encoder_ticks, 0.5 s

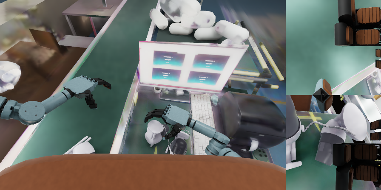R joints 115 -105 89 32 -77 57 -112, 352 -72 125, -33 34 -88, -77 -63 5, 108, tips -79 -55 120, -107 -176 112, -83 -188 108, -14 -81 61, 5 -92 52. L joints -153 -49 -147 -101 -123 -53 47, 473 249 216, -18 -4 -98, 97 -15 -17, 122, tips -79 56 118, -108 192 102, -82 203 99, -12 82 60, 8 91 52. Torso joints 191. Base. Camera 62 3 775, 62 2 -79, 1 -100 -1
3361,856,3065,2417,1175,2696,770,108,-79,-55,120,-107,-176,112,-83,-188,108,-14,-81,61,5,-92,52,305,1490,375,896,646,1442,2582,122,-79,56,118,-108,192,102,-82,203,99,-12,82,60,8,91,52,191,0,0,2048

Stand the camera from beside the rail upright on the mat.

3364,852,3072,2398,1181,2702,752,85,-78,-60,118,-102,-166,116,-77,-177,113,-14,-81,62,6,-92,53,305,1490,375,896,646,1442,2582,124,-79,56,118,-108,192,103,-82,203,99,-12,82,61,8,91,52,191,0,0,2048
